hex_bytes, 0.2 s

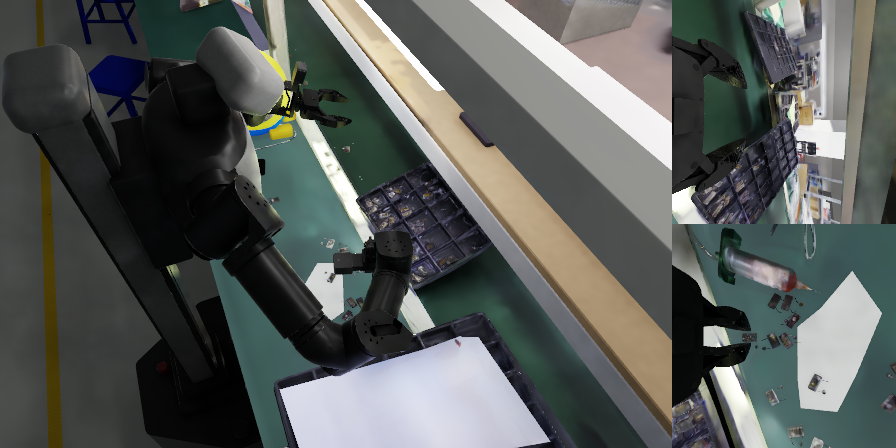R 121 1162 658, 0 100 0, -2 0 100, 22. L 49 950 1216, 96 26 9, 9 2 -100, 92. Camera 1175, 0 78 63, 100 0 0

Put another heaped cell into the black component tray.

8028048047EC7F5802E9C800800800800800800000
